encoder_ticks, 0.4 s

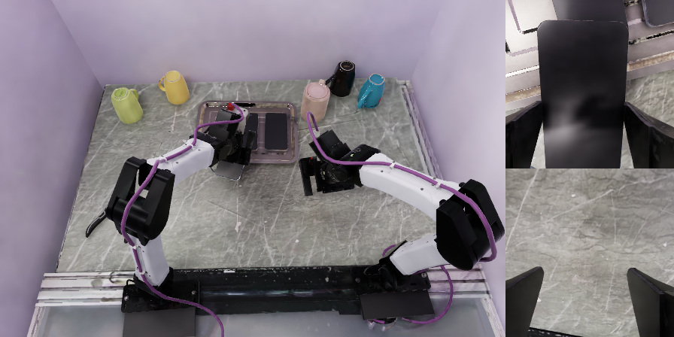R joints 34 81 53 -39 8 25, 247 -151 85, 40 10 -91, 13 -99 -6, 84. L joints -30 105 69 -16 -6 -7, 393 92 72, 59 -23 -78, -35 -94 1, 78. Camera -187 61 965, 51 -2 -86, -7 -100 -2
2432,2971,2647,1610,2139,2336,84,1708,3247,2832,1871,1981,1964,78

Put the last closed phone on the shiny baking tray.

2432,2971,2647,1610,2139,2336,85,1785,3360,2989,1836,1975,1954,36
